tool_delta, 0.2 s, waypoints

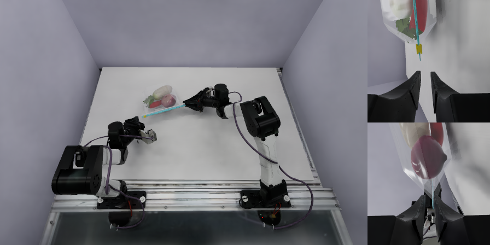R 10 778 572, -93 21 30, 9 93 -35, 14. L -228 784 472, 41 36 84, 9 90 -42, 16. Camera 856, 0 86 50, 100 0 0

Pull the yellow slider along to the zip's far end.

R483506513500494501502 L519485502506510504501
